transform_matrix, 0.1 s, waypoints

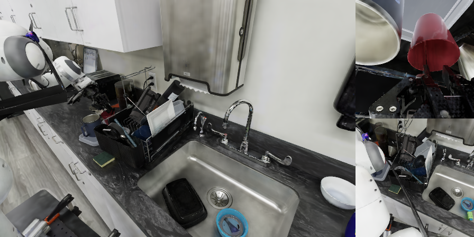R 627 365 273, 26 -50 -83, 89 46 1, 26. Camera 71 -458 740, 73 46 -51, 52 -85 -3
matrix: -0.374 0.890 0.262 0.627 0.737 0.456 -0.499 0.365 -0.563 0.007 -0.826 0.273; gripper: 0.026

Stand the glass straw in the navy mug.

matrix: -0.376 0.892 0.252 0.616 0.736 0.453 -0.504 0.382 -0.563 -0.004 -0.826 0.323
